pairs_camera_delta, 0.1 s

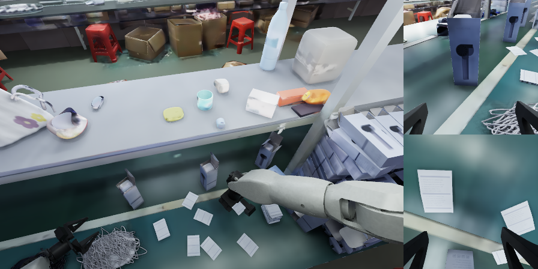R 141 317 932, 0 65 76, -76 49 -42, 78. L -474 393 850, 65 -45 61, 75 49 -44, 89. Base. Head 0 49. Camera 1029, 0 -66 -75

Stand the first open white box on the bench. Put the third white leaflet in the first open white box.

R: position x=+0 y=+0 z=+0 grip=-1 | L: position x=+0 y=+0 z=+0 rotation rx=+0.2 ry=+0.0 rz=+0.0 | base forward=+11 left=-1 turn_left=-0.4
